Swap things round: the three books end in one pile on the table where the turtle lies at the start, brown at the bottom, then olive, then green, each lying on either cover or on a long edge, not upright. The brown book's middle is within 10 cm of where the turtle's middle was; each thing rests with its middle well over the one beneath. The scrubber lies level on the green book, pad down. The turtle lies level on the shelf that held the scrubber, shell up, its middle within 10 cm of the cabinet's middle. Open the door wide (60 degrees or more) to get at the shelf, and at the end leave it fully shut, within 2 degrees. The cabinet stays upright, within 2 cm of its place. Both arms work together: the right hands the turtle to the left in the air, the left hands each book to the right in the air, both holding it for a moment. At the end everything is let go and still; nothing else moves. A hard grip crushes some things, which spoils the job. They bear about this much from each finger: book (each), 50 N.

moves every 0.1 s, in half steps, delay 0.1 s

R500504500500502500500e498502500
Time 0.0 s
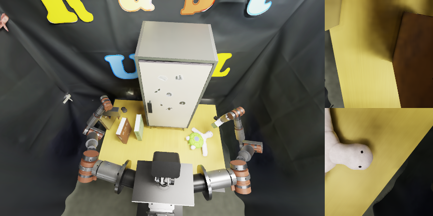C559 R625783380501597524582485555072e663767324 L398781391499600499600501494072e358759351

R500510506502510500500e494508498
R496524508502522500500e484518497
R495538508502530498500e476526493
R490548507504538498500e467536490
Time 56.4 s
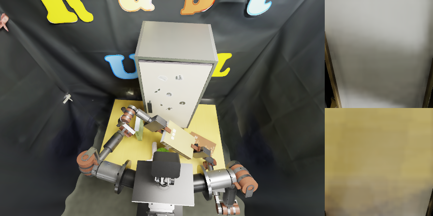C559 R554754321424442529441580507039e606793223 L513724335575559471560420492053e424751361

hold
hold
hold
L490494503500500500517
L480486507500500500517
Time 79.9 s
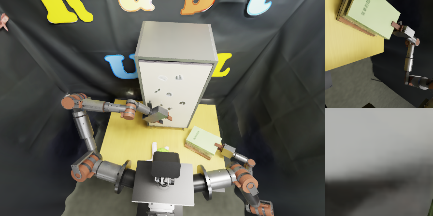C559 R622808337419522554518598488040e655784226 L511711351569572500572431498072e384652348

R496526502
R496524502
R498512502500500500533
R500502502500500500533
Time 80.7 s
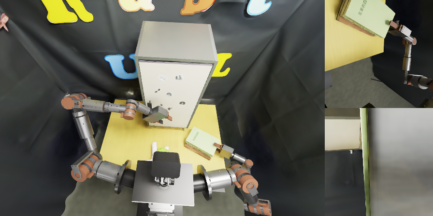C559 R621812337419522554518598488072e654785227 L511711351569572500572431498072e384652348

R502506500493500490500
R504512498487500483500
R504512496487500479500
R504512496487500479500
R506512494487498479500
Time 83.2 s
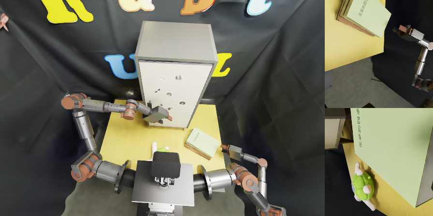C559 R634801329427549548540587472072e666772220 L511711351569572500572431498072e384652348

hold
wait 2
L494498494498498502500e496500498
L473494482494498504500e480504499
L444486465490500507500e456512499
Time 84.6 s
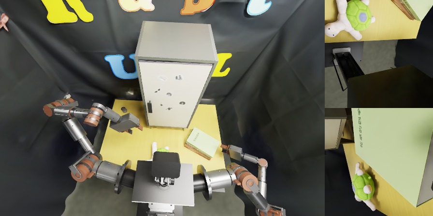C559 R634801329427549548540587472072e666773220 L456705329548588495588453510072e351666344

L419506487505494510500e459530486
L453504493502496504500e473520492
L484500497e490508497
hold
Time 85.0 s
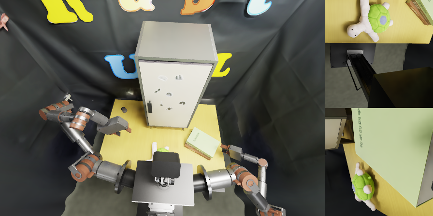C559 R634801329427549548540587472072e665773220 L445706327544590499589456511072e344671342

hold
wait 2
R466496504510494501500e476522503
R393480513534484504500e423566511
R339456524551478507500e381592523
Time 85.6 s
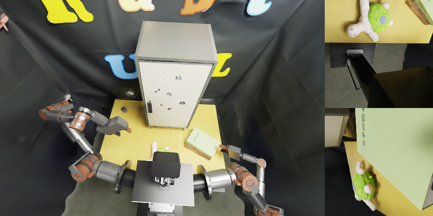C559 R624800330424543549541590485072e659778222 L445706327544590499589456512072e344671342

R363452524542482505500e396576530
R443476512518494503500e453532515
R490494505
hold
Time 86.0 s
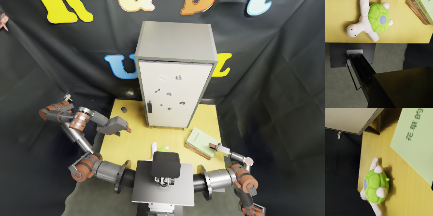C559 R606793333419531550539592506072e645789225 L445706327544590499589456512072e344671342

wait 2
R496500502e498500500
R487500509502502504500e492502500
R475500520506504508500e486506499
R464502530509506511500e480508501
R454500537509508513500e476510503
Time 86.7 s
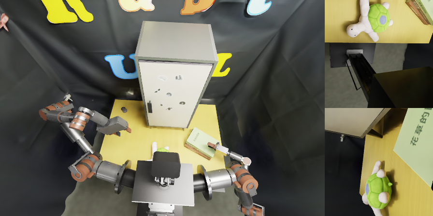C559 R603794336419527552536593508072e643789225 L445706327544590499589456512072e344671342

R442498542509510515500e472510504
R432496542509510517500e468510504
R422496543509512519500e464512504
R417494545509514519500e460510504
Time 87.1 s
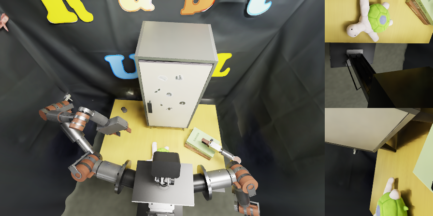C559 R588793347423511562524596512072e636792225 L445706327544590499589456512072e344671342

R410490542507514520500e458512505
R408486536505514518500e460510506
R402482532505516518500e460508506
R399480524503516516500e460508506
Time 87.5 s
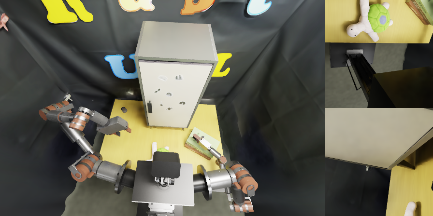C559 R571791355429500571514598515072e628794226 L445706327544590499589456512072e344671342

R401476514499512514500e462506508
R398474506497510512500e464506508
R402470498499510510500e466504508
R405468490496508508500e469504510
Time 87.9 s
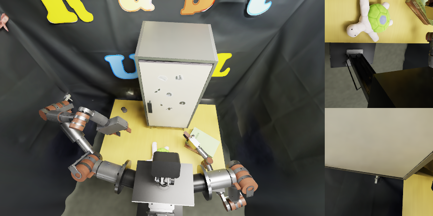C559 R548786358439493579506599513072e620795228 L445706327544590499589456512072e344671342

R413468481494506506500e473504510
R421466479496506504500e477504509
R426468472496502504500e479504509
R436470472496500504500e481504509
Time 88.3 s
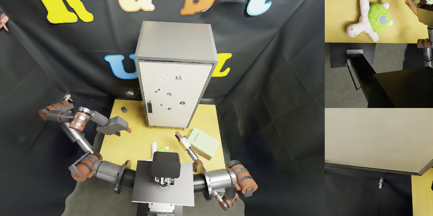C559 R531780354443495582504599509072e615796230 L445706327544590499589456512072e344671342

R448474475496500502500e489504513
R461480480498502496500e493504512
R469484482e480498495
R483490489e490498497
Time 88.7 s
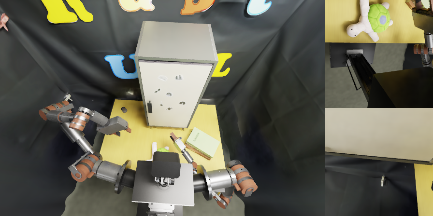C559 R522775349443496582503600507072e612796232 L445706327544590499589456512072e344671342

R494496494e498500500
hold
hold
hold
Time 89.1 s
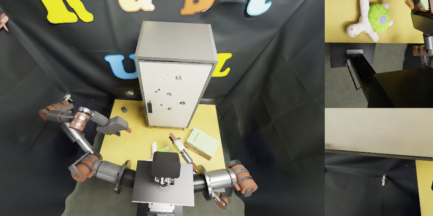C559 R521775349443496582504600507072e611796232 L445706327544590499589456512072e344671342

hold
R494502502e505506514
R481506511502500494500e498512532
R459510521505500486500e485518551
R440510528509502481500e477524576
R426506533514502473500e472524596
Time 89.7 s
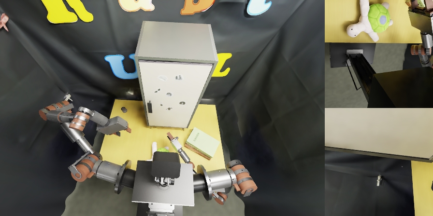C559 R515777352444499583511599509072e610799240 L445706327544590499589456512072e344671342

R414500535522502467500e465522616
R412488539530504462500e462514633
R412478539535506458500e457502645
R422462539543510455500e455488649
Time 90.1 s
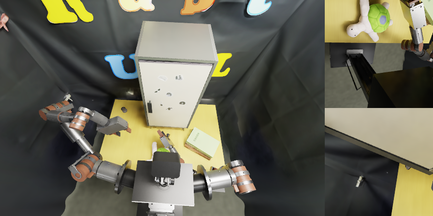C559 R496778361448499585542587526072e601802269 L445706327544590499589456512072e344671342

R430444538553514453500e454474657
R448430539559520454500e453458651
R462412534564522460500e455444643
R476400532568526464500e458432637
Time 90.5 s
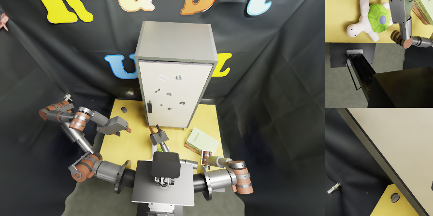C559 R485765369458479588573550547072e592794300 L445706327544590499589456512072e344671342

R485390523570528470500e459424623
R493390510567526476500e464424604
R500398502561524482500e471426584
R504412498549520489500e478436565
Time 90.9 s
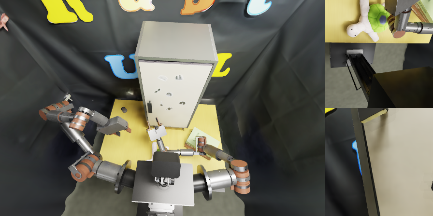C559 R484743372469445577589512545072e584781321 L445706327544590499589456512072e344671342

R504436496538514494500e483452545
R502462496524508497500e492470527
R500486498508502498500e497490510
R498496498
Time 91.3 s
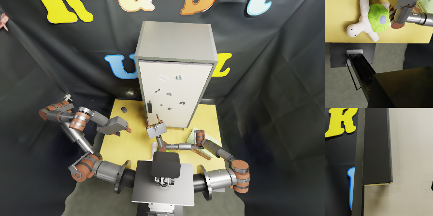C559 R485734371472432568592501539072e582773329 L445706327544590499589456512072e344671342

hold
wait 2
R496492508500500500495
R493484516500500500495
R493480520500500500490
